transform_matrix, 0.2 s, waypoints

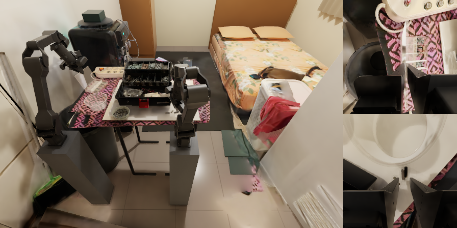R 189 -273 30, 9 6 -99, -87 -49 -11, 18. L 450 331 92, 13 -32 -94, -23 -93 28, 1. Camera -462 -249 628, 71 0 -70, 1 -100 0
right matrix: 0.490 -0.867 0.088 0.189 -0.872 -0.486 0.061 -0.273 -0.010 -0.107 -0.994 0.030; gripper: 0.018
left matrix: 0.965 -0.228 0.130 0.450 -0.177 -0.931 -0.319 0.331 0.194 0.284 -0.939 0.092; gripper: 0.001

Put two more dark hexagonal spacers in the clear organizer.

right matrix: 0.532 -0.845 0.047 0.189 -0.846 -0.531 0.044 -0.275 -0.012 -0.064 -0.998 0.028
left matrix: 0.965 -0.228 0.131 0.450 -0.176 -0.931 -0.319 0.331 0.195 0.285 -0.939 0.092; gripper: 0.000
